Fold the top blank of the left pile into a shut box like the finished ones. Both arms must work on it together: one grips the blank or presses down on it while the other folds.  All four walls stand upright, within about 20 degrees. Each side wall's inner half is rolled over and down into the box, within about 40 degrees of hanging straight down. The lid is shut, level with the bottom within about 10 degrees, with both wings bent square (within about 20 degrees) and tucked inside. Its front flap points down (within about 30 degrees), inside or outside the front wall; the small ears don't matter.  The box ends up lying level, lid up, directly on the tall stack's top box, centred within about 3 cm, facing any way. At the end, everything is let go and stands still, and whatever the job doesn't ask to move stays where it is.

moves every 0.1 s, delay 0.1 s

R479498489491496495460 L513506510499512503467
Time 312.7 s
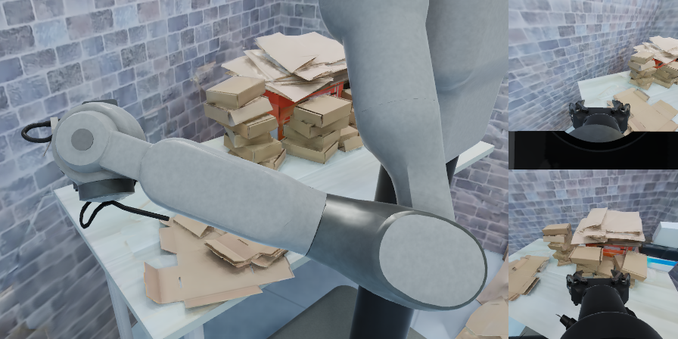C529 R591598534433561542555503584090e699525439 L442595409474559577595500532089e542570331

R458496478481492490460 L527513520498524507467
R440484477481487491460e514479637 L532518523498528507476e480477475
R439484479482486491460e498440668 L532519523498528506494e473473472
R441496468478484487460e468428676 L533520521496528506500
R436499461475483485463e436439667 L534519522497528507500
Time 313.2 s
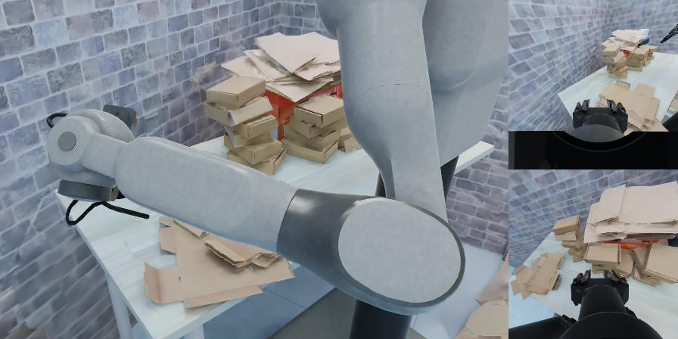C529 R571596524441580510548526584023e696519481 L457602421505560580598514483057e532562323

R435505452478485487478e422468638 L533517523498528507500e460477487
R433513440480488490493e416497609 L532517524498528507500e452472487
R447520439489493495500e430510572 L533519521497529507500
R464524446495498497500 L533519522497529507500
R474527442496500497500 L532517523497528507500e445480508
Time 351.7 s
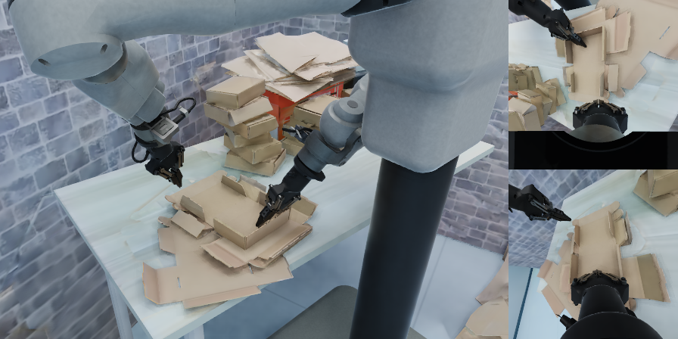C529 R503648443443582495559546566000e602570516 L456632462518590539437541434002e455518357

R505505501 L473507489511498489500
R505504501 L475511490511498489500
R505504501 L475514492511499489500
R505505501 L481520495511499489500
R505505501 L484522498510499489500
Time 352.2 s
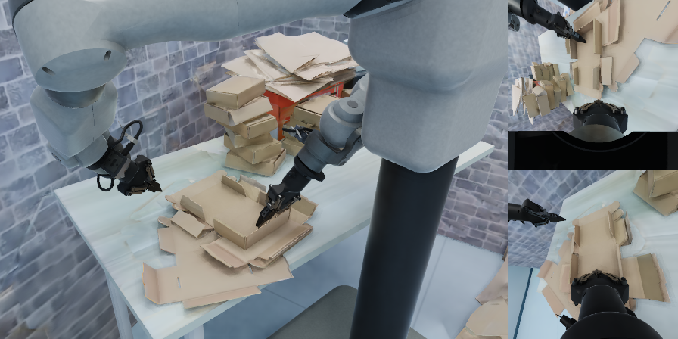C529 R503648443442582495559546566000e602570516 L446634460536572559449568447000e456521358

R505505501 L494528502510499489500
R505505501 L501531507511499490500
R505504501 L510527509506500493500
R505504501 L513519511502500497500
R505505501 L515507517
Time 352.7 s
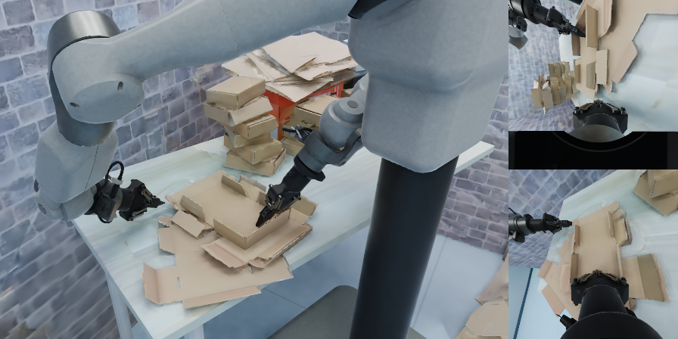C529 R503648443442582495559546566000e602570516 L447645466546553571463584461000e455534371

R505505501 L518504518
R505504501 L515493511
R505505501 L513485504
R505505501 L513477494500501499500
R504504501 L520473489e498476478
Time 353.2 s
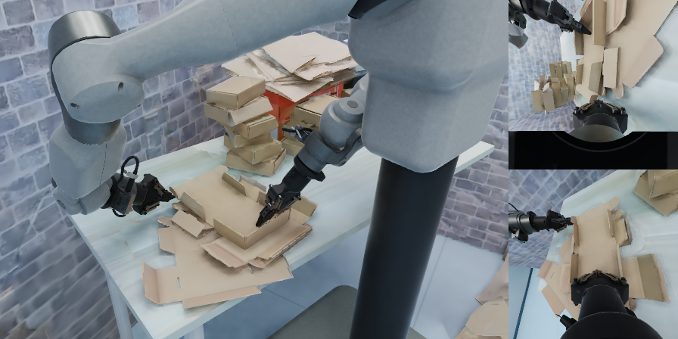C529 R503648443442582495559546566000e602570516 L454641469547553571463584461000e456532369

R504504501 L518479491e498481484
R504504501 L522484488499503498500
R504504501 L525483483499504498500
R504504501e506503498 L519486485499503499500
R504504501e506503498 L522489484498503499500
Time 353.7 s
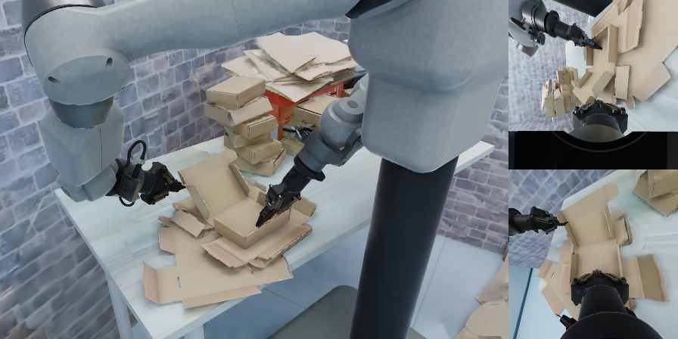C529 R503648443443582495559545567000e602570515 L462632462550553569463584461000e456523359

R505504501 L526487481498504499500
R504504501 L521490483498503499500
R504504501 L523493483498503499500
R504504501 L528494480497504499500
R504504501 L524496482497503498500
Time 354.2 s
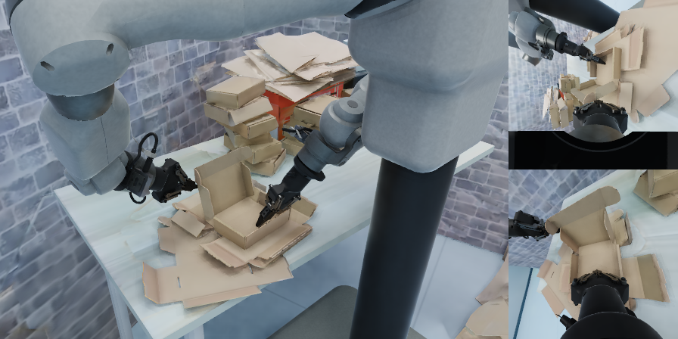C529 R503648443443582495559546566000e603571515 L473627453554556563462583459000e459518350

R504504501 L524495484498502499500
R504504501 L528495481498502501500
R504504501 L525495484
R508495498499499498500 L526499485498501500500
R511486495498498496500 L530504482497501502500
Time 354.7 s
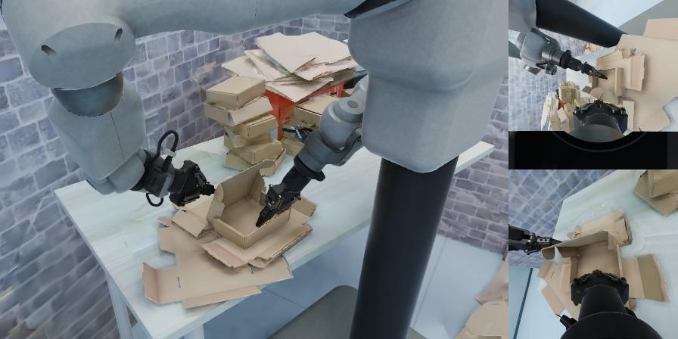C529 R504648443443582495560545566000e603571515 L483625446554558561460581458000e462514343

R507485496498498497500 L527504484
R500473495498498500500 L516502492499500500500
R504466492497498498500 L506503497498500501500
R501470492497498499500 L505502497
R506479487495497497500 L506502497
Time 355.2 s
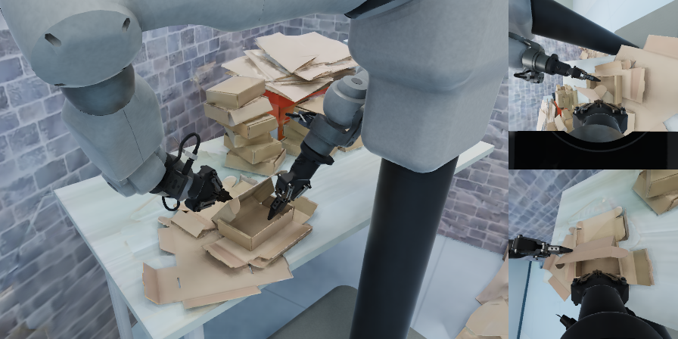C529 R510639439450586489561544567000e603569517 L490626441553561558458579455000e464512339

R517486479493495494500 L506503496
R510489486495496497500 L505504496
R512493486495496496500 L508506494
R517495481493495493500 L511507493498500501500
R511494485495497495500 L511507493
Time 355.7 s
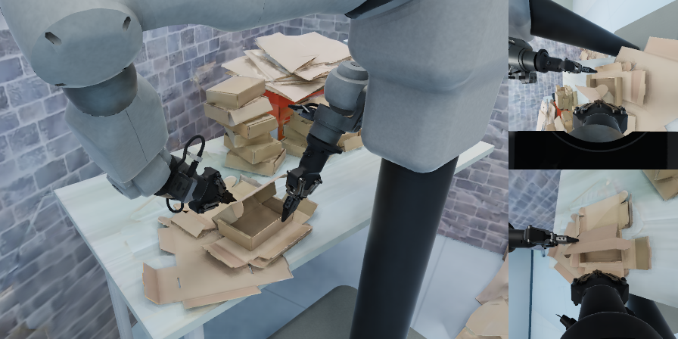C529 R518636430461589476560544567000e603568518 L493627440553562558457578455000e465512339

R501495495 L513508494
R497496498 L515513494499500501500
R497496499 L518513493
R497496499 L515510495
R497496499e497496504 L511510496
